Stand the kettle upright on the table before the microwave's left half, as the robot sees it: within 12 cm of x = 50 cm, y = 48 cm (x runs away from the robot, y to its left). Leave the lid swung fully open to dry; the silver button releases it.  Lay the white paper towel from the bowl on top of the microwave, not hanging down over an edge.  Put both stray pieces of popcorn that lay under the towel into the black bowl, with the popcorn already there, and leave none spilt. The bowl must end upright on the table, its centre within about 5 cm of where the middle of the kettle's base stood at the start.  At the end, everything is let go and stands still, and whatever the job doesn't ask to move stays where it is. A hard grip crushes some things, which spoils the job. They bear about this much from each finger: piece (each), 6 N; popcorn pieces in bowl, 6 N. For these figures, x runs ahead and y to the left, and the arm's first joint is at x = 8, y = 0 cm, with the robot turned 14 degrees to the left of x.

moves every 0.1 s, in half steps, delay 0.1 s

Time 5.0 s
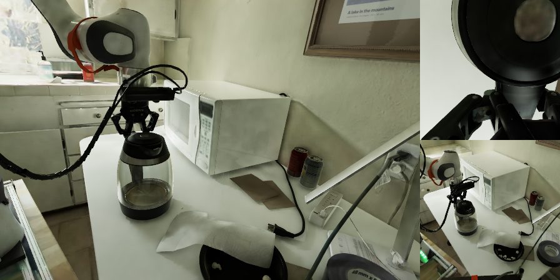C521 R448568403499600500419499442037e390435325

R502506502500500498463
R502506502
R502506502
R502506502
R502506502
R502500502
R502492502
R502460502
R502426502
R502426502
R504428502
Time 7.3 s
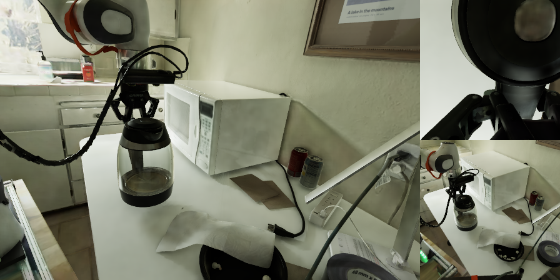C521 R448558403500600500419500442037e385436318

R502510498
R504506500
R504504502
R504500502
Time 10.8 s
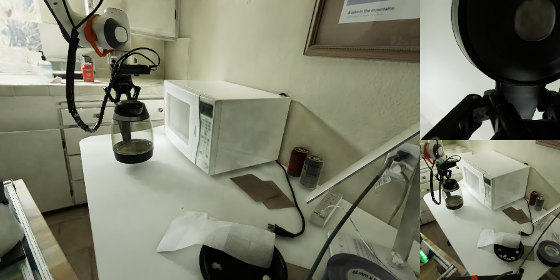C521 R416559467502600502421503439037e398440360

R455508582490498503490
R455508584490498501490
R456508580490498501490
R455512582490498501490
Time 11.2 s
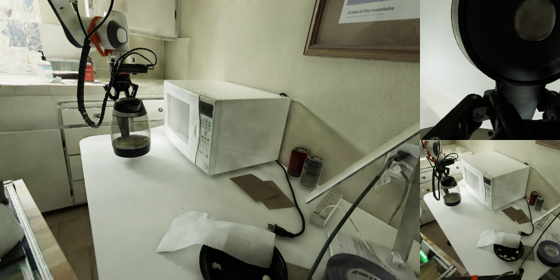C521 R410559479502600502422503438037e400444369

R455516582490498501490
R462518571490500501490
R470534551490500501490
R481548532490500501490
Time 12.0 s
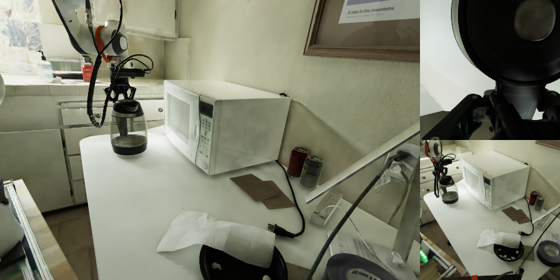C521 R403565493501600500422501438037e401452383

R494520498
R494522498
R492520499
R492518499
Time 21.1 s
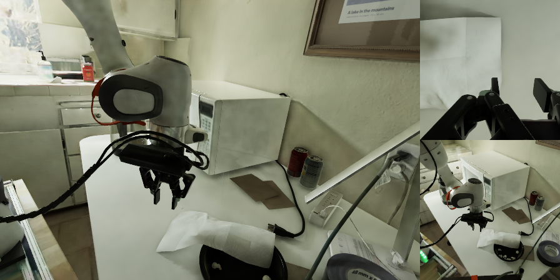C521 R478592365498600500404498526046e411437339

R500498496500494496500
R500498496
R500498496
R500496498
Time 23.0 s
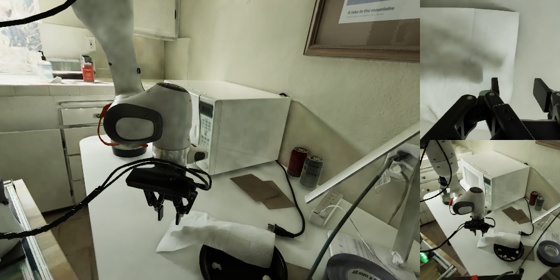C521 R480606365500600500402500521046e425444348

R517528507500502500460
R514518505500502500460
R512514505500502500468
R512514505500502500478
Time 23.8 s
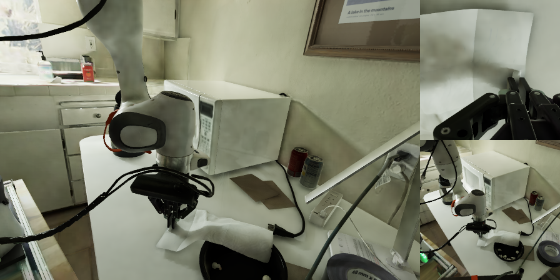C521 R482610365500600500402500521008e429447351

R502506502
hold
hold
hold
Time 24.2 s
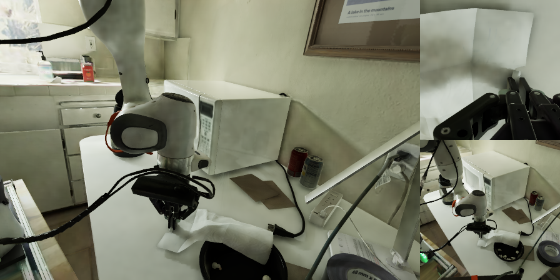C521 R483610366500600500402500522008e430447351

R508464499
R516428497
R522392496
R517364493
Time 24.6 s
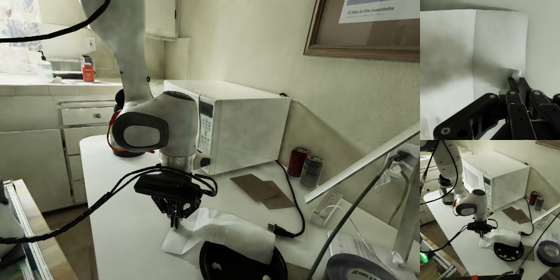C521 R485608366501600500402501521008e428446351

R513348491
R507342487
R495380486
R485420487
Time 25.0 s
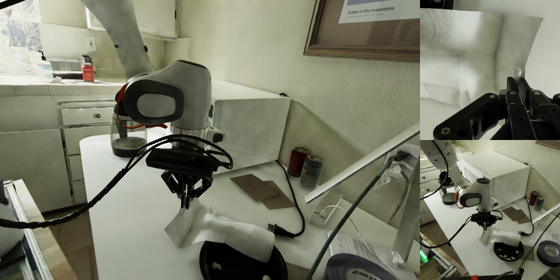C521 R491591366501600501402501520008e417440343

R479458486
R475482484496502504492
R474490482494502504492
R474490482494502504492
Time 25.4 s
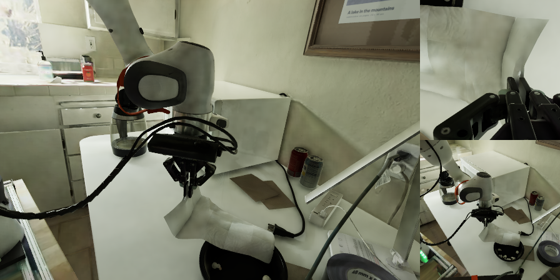C521 R491585366501600502402501520008e412437339

R481488486
R485486493
R492488497
R494492500
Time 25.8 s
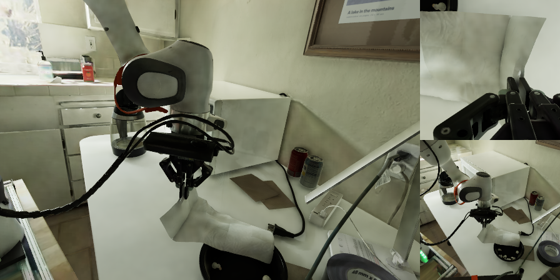C521 R489584365499600499402499521008e410437338

hold
hold
R502504500
R504504500
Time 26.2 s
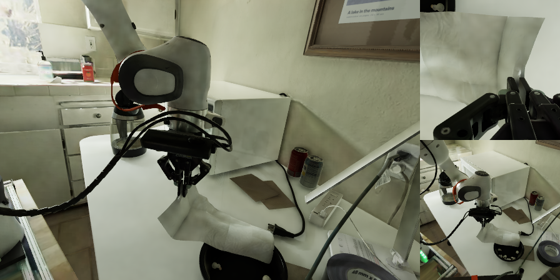C521 R488583365499600500402500521008e409437337

R504504500
R504504500
R504504500
R504504500
R504504500
R504504500
R504502500
R506502500
R506500502
R506500502
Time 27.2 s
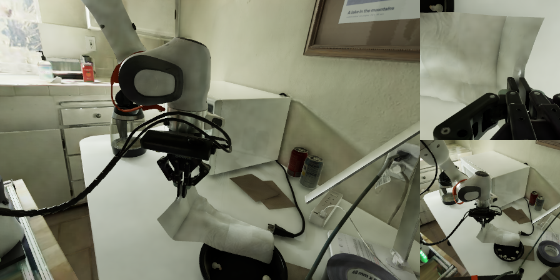C521 R488583364499600499402499521008e409437337

R506500502
R504500502
hold
hold
hold
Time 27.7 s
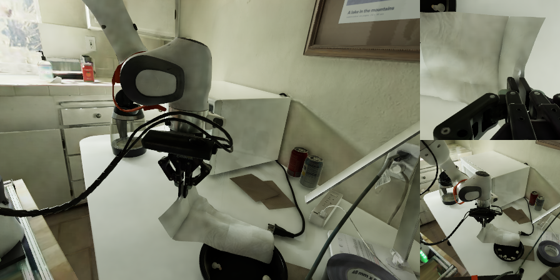C521 R489583364499600499402499521008e409437337

hold
R512456499
R522412496
R530370494
R529342490
R530332496
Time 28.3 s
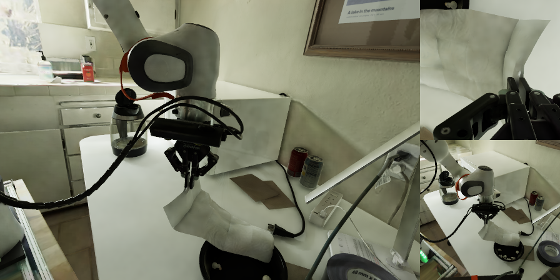C521 R493574365500600499402500520008e406436335

R530334500
R533350513504516498492
R536368525506530496492
R538384543508544495492
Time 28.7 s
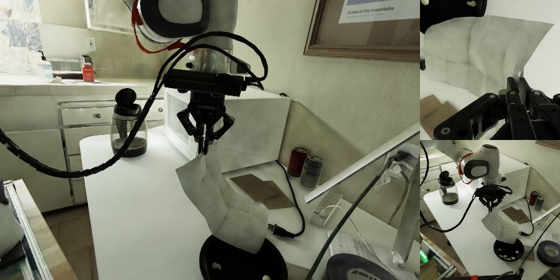C521 R500551366502600501403501524008e397435329

R539392557510550495492
R542398571512554497492
R545400579514556497492
R549402582516556499492
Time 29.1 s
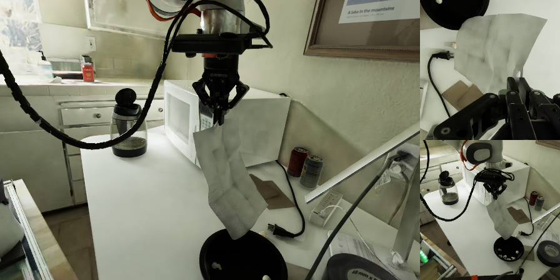C521 R508534374508600504411506546008e395435329

R553406584516556499492
R555412588516556499492
R558416592516556499492
R556424598516556499492
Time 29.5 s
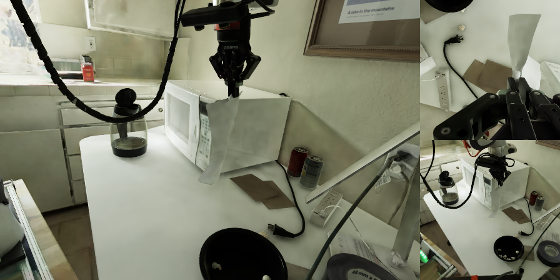C521 R516520385516598509428505569008e398435332

R557428602516556501492
R552442600514540499492
R548452596512524499492
R544458593510512497492
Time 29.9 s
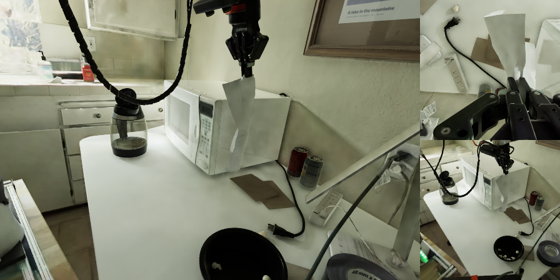C521 R525509398523597511447503584008e403436337

R530474568508508499492
R530476570508504499492
R530476576508502497492
R537472587510502495492
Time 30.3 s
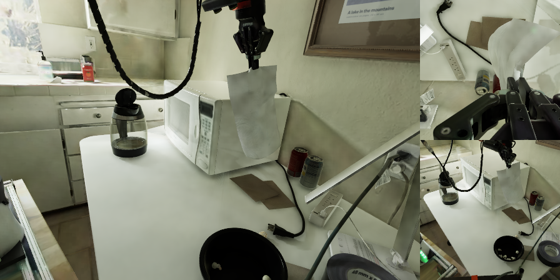C521 R531504408526596513450502586008e408437341

R528480572508502495492
R530484578508502495492
R533486584509502493492
R540482595509500491492
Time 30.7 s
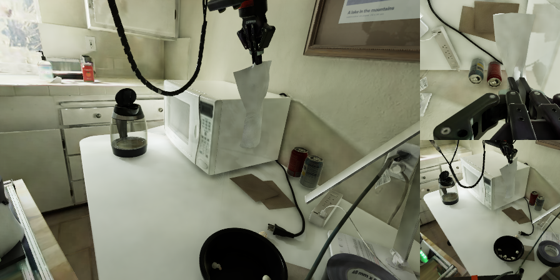C521 R535501418530594515450501587008e412438345

R530488576507500493492
R527490580507500491492
R525492584507502489492
R524490596507502487492
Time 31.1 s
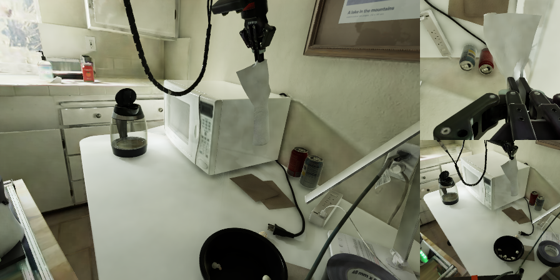C521 R538499429533592519450500586008e417441350

R518494575505502492492
R510498577503500494492
R507500582504500496492
R504500592506500496492
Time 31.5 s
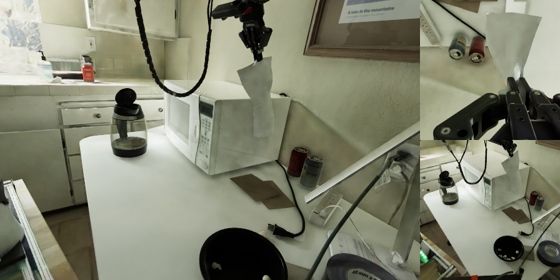C521 R540499441537590522450500586008e420443354

R502502574
R496508577
R488510577502500500492
R481512588504500500492
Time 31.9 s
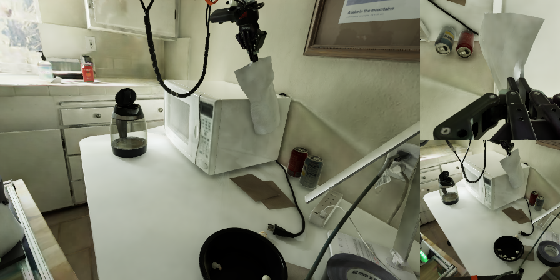C521 R538499452538589524449499586008e422445359

R486510569
R480514570
R476516570502500502492
R468518579
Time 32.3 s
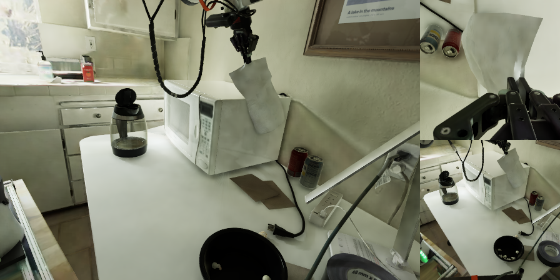C521 R534502463537589525449497586008e423448363

R475514562
R473516564502500500492
R471518567504500502492
R464522577
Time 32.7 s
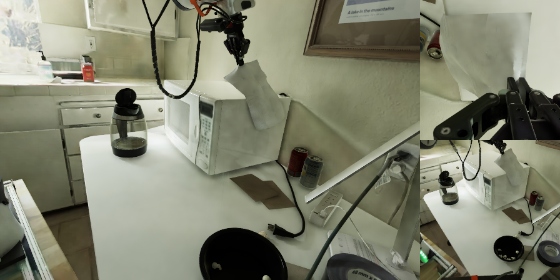C521 R529504472536589526448496585008e424450367

R475516562
R473518566
R472520571504500500492
R466524579
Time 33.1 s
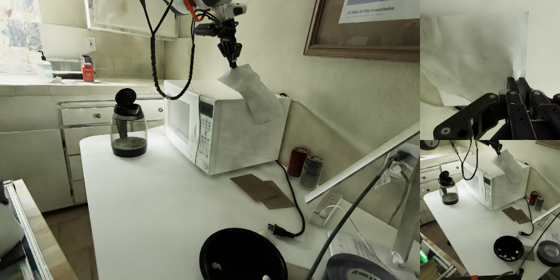C521 R524507482535589528447494585008e424452371

R475518562
R473520566504500502492
R474522570
R468526579506500502492
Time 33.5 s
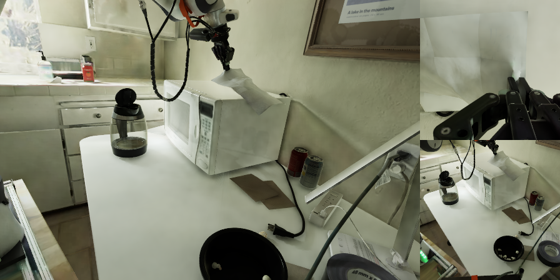C521 R518511491534589529447493584008e424455376

R477520562
R475524566504500502492
R474526568504500502492
R468528579504498504492
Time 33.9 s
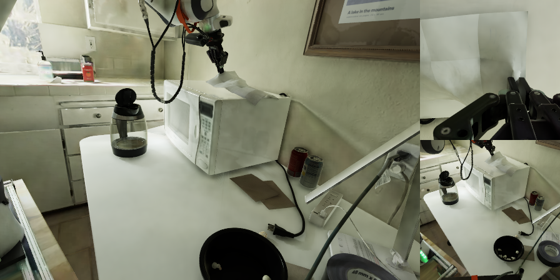C521 R513515500533589531446491584008e424459380

R475522562
R475526564
R473528566504500504492
R466532575
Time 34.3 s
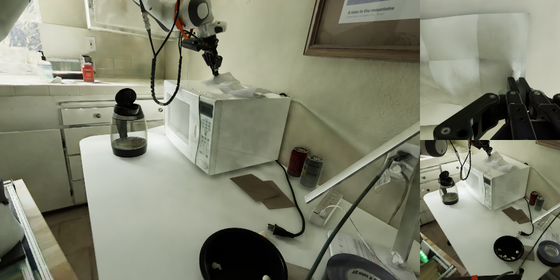C521 R508519510532589533445489583008e425464386

R475526558
R473528562502500504492
R473528564
R471530567502500504492
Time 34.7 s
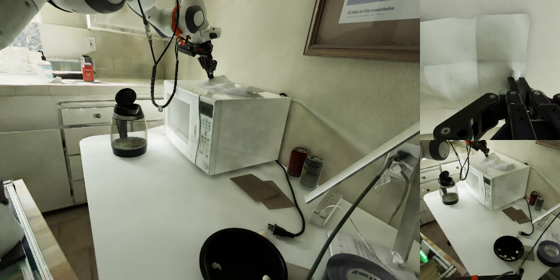C521 R502523520531588535444487582008e425470391

R475526556
R485518537500502504540
R497508518500502504540
R504500504500502504540
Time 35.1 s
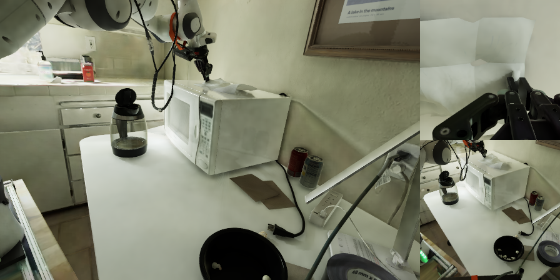C521 R498527528530588537443485581015e425478396

R506496498498502504536
R504498496498502504527
R503500494498502504517
R502502496498502504508
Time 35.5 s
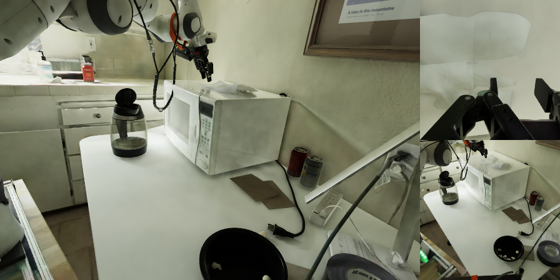C521 R498526528530588537444485581053e425480397

R502504498
hold
hold
hold
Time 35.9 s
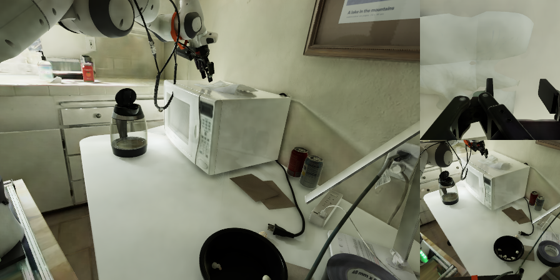C521 R499527528529589536444485582057e426481397

hold
hold
hold
R487458491
R479420486
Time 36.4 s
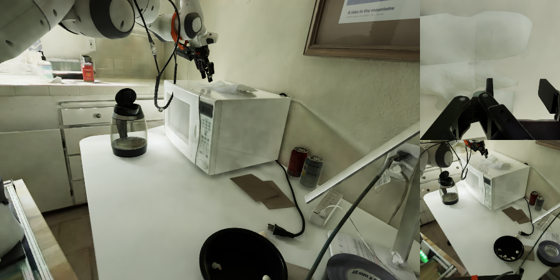C521 R499527528528589536445485582057e426481397

R479424486
R481442486
R485470489
R489494493
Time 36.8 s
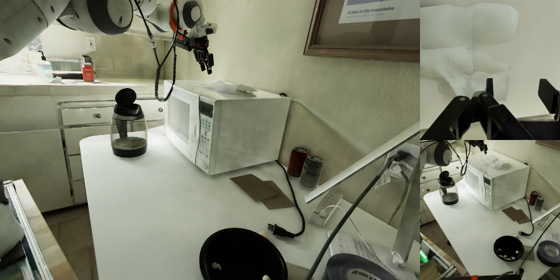C521 R497517527529589537445484582057e425479397

R492502495
R492502495
R492502495
R494502495
R498500494
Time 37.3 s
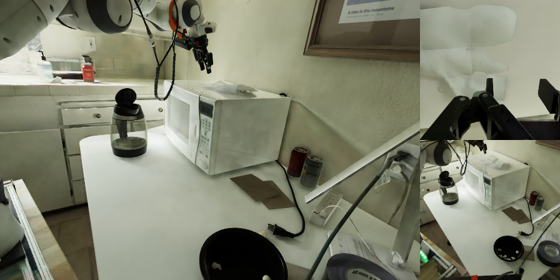C521 R496517527528589536444484582057e425478397

R500496494
R502494494
R500496496
hold
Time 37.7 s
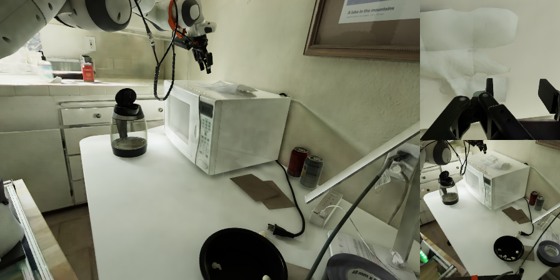C521 R496517526529589535444485582057e424477396

hold
R498502504
R500502506
R502500506
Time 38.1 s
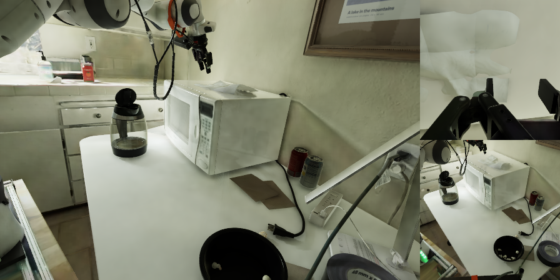C521 R496517525528589535445485582057e424476396

R502500506
R502500506
R502500504
R502500504
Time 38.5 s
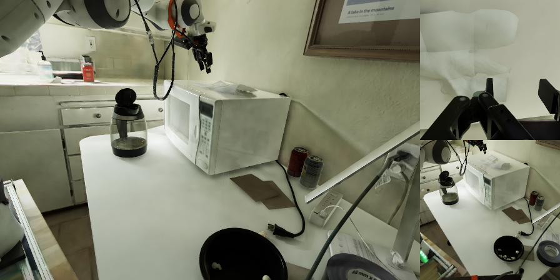C521 R496517526528589536445485582057e424476396

hold
R508500495e502496496
R522500476498500498500e505484488
R545498442492502499500e508466471
R570494398486502501500e512442451
R590488350482504503500e514420429
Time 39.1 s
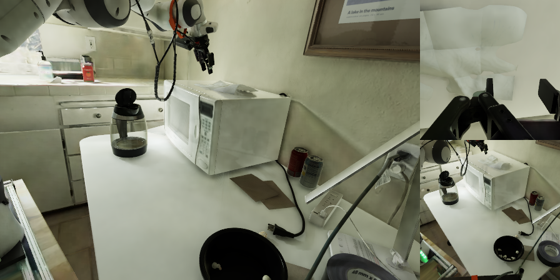C521 R500517523530589534446486583057e425475394

R598486305476504506500e510398405
R593488264473504510500e501382386
R576494231471504512500e487374371
R533498295477500512500e480400397
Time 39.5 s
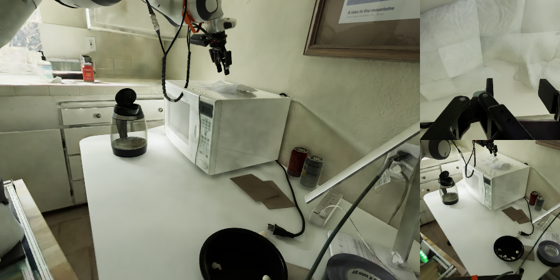C521 R519515498531592525451493587057e428466384

R512504280479500516500e467400390
R495510264477500518500e454404385
R488518228478502522500e443404372
R479512289483500517500e451426398
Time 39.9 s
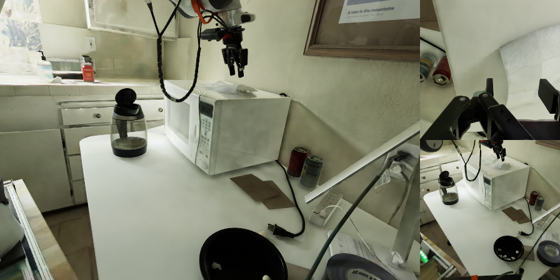C521 R528516465527595514455499589057e426453370

R464514286486500519500e441430394
R445518290488500519500e431436397
R432526281488500521500e423440396
R424526287492500521500e419448398
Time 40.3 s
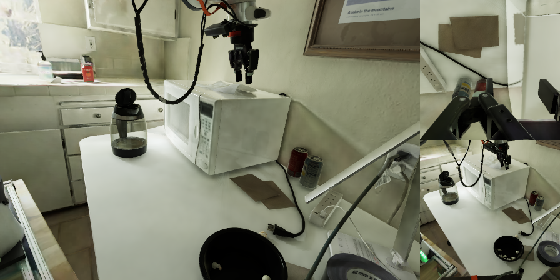C521 R529519432519598507459502591057e420444356

R421522316494498521500e420456410
R422516358497498516500e428468428
R434510411497496510500e444478450
R450502456498494506500e462486471
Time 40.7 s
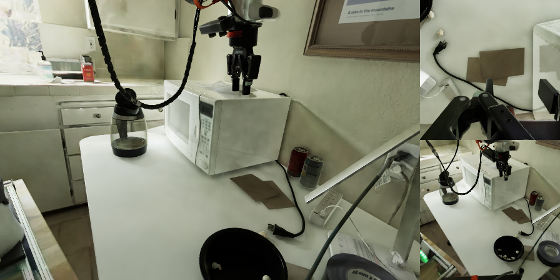C521 R522523404510599504463500593057e412438344

R467496487498492504500
R480494500498492502500
R488492503498492500500
R490492505498492500500
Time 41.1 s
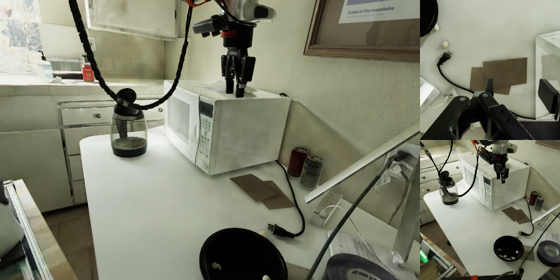C521 R518524400508600504463499593057e408437341

R492490505498492500500
R492490505498494500500
R496492500
R498494496
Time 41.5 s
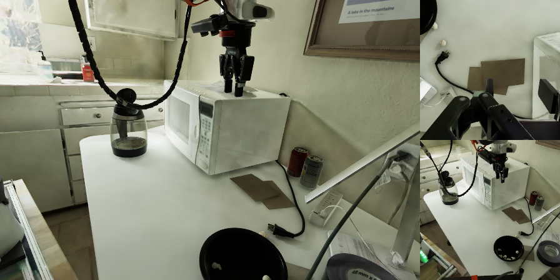C521 R517523401508600504460500592057e408437341

R502498494
R502500496
hold
hold
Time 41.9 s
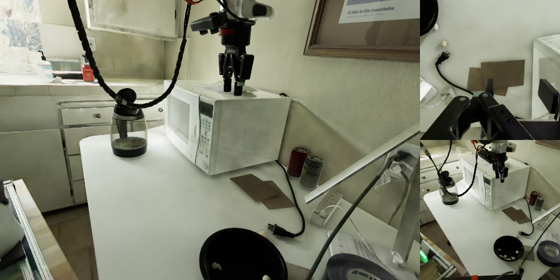C521 R516523401508600504460500592057e407437341

hold
R504500500
R504500500
R504500500
R504500500
R504500500
R508504499498498500500e506502503
R516516495498492500500e513504507
R527536488496484500500e523506512
R540562479494476500500e538512519
R556588471494468498500e552516524
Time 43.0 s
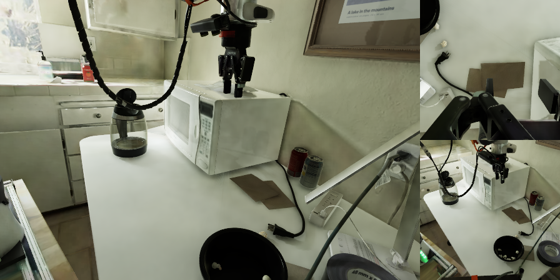C521 R517525400507600503456500590057e409437341

R569610464494458498500e566522527
R575630458494452498500e577528528
R574646450494446498500e584534525
R570656444494442498500e588540523
